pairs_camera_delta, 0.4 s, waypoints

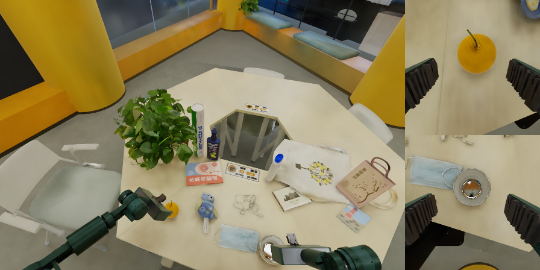R 302 419 705, 1 42 91, 100 -1 -1, 80. L -183 343 912, 26 44 86, 74 48 -47, 80. Base. Camera 1003, 0 -69 -73

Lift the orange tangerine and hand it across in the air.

R: position x=+0 y=+0 z=+0 | L: position x=+18 y=+33 z=+55 rotation rx=+0.0 ry=-0.2 rz=+0.1
